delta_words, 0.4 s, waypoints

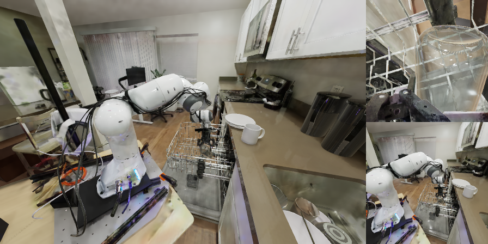R 182 625 723, -8 71 -70, -86 31 41, 74. Camera 405, 0 45 89, 100 0 0

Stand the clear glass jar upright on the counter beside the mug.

R left 14 up 75 near 14 tipnear 1 close 40
